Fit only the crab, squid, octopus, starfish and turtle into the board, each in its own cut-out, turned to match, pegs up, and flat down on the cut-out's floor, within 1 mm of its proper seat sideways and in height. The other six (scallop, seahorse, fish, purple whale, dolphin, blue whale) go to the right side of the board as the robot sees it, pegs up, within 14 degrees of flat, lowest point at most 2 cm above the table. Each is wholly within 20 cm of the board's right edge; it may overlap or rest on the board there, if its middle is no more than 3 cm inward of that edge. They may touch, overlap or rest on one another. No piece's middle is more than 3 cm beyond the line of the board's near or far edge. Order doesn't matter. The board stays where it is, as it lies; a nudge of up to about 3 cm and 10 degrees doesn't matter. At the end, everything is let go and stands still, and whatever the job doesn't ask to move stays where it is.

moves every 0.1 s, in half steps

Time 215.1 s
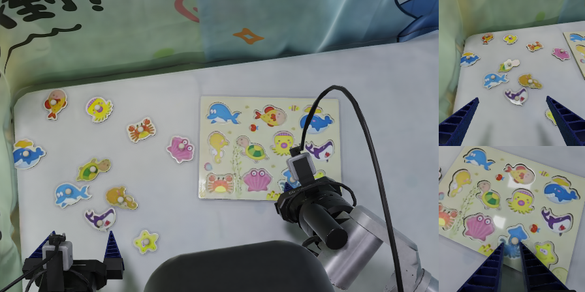C576 R536778300477580555592499540025e600709222 L437759273500556583600501499103e441698153

R416476469502468500500
R389486455500460502500
R377492450500454502500
R372496446500452502500
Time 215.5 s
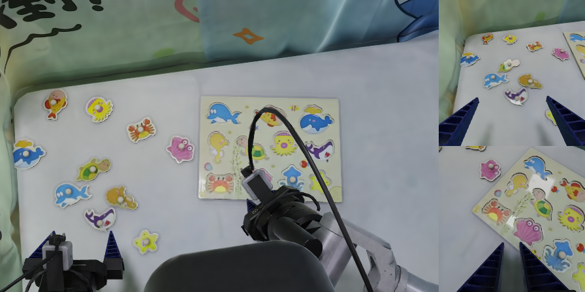C576 R513775291461580546576499565025e595713228 L437759273500556583600501499103e441698153

R374498446502454502500e449532532
R376498446500454502500e441532536
R376500444500454502500
R378502448502452500500
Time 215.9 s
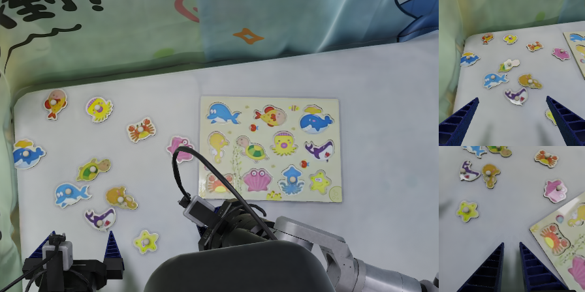C576 R487775280447579531549500587025e583718237 L437759273500556583600501499103e441698153

R378506444500452500500
R393508456500460500500
R407510463502464500500
R442510477502478500500
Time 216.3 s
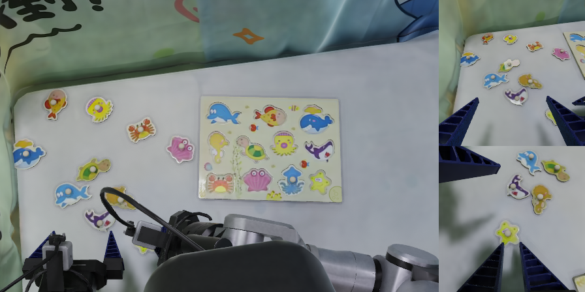C576 R466777270440579515524500597025e570721246 L437759273500556583600501499103e441698153

R473510490500490500500
R490506495
R494500500
hold
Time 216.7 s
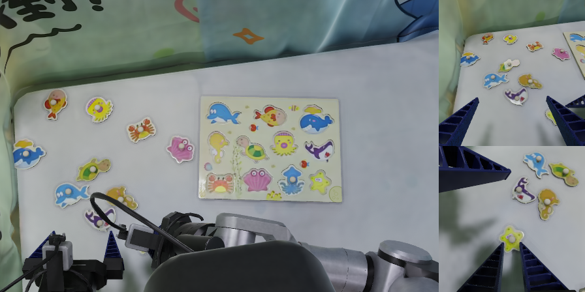C576 R464778270440579513521500598025e568721247 L437759273500556583600501499103e441698153

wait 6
R496512502
R492524503
R494530502
R496528502
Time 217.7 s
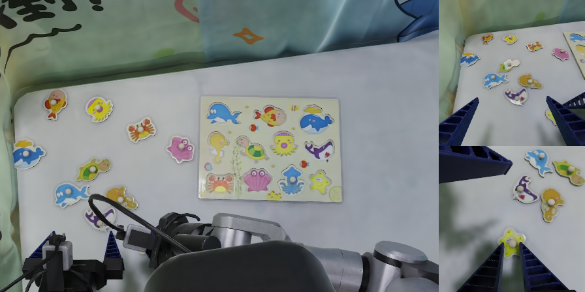C576 R462782270440579513521500598025e566721247 L437759273500556583600501499103e441698153

R500520502
R502510500
R500504500500500500474
R500502500500500500474e501496510
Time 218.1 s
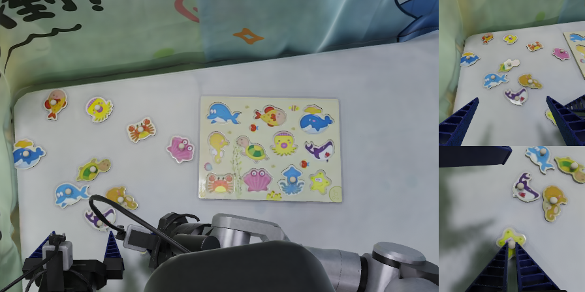C576 R462784270440579513520500598013e566721247 L437759273500556583600501499103e441698153

R502502500500500500488e501496510
R504502502502500498490
R502502502500500498490
R502500500500500500490
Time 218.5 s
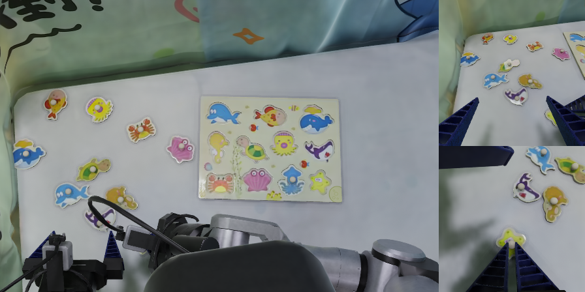C576 R462784270440579513520500598011e566721248 L437759273500556583600501499103e441698153

hold
hold
hold
hold
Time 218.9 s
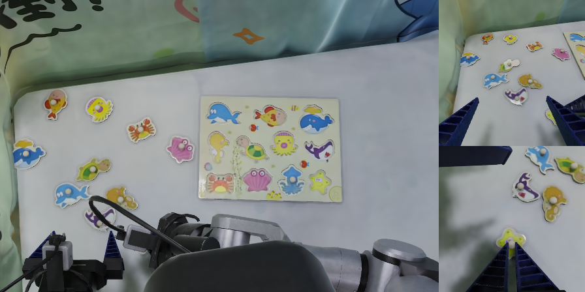C576 R462784270440579513520499598011e566721248 L437759273500556583600501499103e441698153

R500488500 L500500500500500500460
R500478500 L500500500500500500460
R504464502500504500490 L500500500500500500460
R510456507500508500490 L500500500500500500460
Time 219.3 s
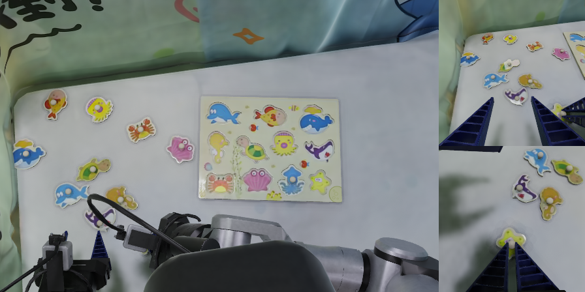C576 R464780270441579514522500598011e567721248 L437759273500556583600501499050e441698153

R535464517500522500490 L503502508498500500468
R560476525500536500490 L505504514498500500484
R582488528500548498490 L518510548494500500500e493552544
R590490531498554498490 L529520572488502499500e492580576
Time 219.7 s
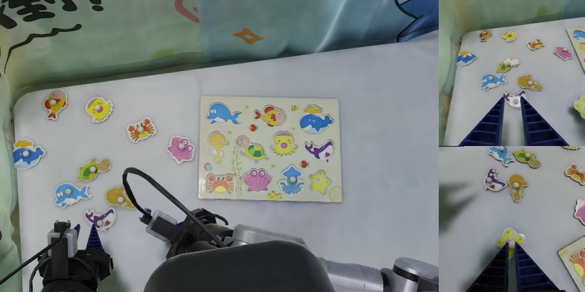C576 R478776276449580530549499587011e574721239 L439762278499560580600501500026e441705160

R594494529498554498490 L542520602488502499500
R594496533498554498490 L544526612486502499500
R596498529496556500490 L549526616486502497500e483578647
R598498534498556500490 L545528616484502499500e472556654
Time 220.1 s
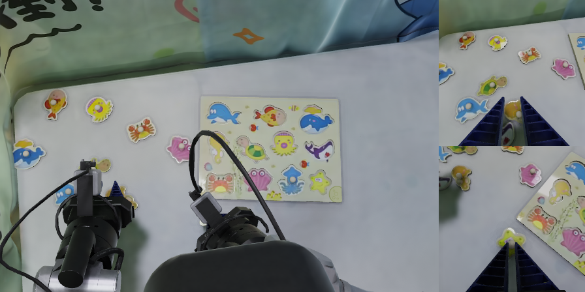C576 R498775283466582547580499560011e579721226 L447768300500569572600500499026e441722186

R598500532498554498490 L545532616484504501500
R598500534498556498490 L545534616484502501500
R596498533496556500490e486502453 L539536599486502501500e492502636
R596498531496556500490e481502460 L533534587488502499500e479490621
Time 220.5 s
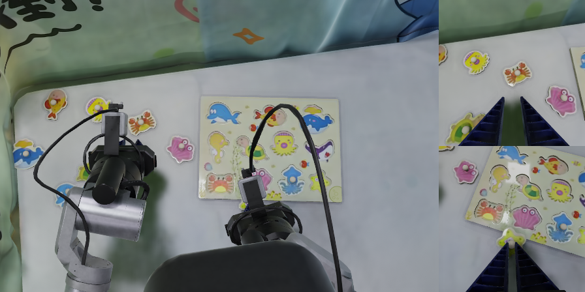C576 R519776289488583554597499524011e578721217 L456775322502576565600499498026e441726214

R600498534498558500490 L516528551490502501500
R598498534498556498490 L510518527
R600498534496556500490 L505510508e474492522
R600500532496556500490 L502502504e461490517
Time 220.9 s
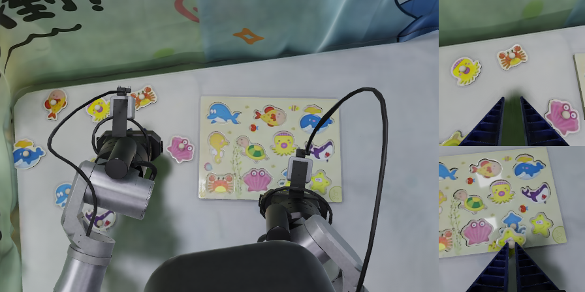C576 R536775295508584553599498487011e575722214 L458778327502579562600499499026e438725224

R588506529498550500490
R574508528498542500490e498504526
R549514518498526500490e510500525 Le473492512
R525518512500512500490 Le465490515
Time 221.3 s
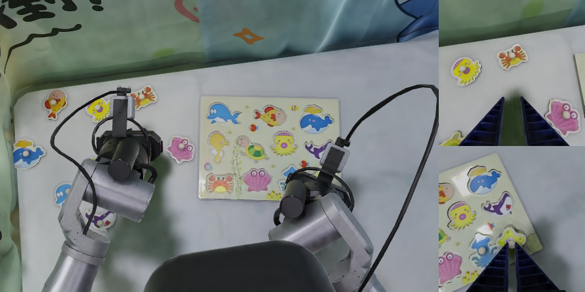C576 R552777300524585547591498459011e574723218 L458778327502579562600499498026e433723225

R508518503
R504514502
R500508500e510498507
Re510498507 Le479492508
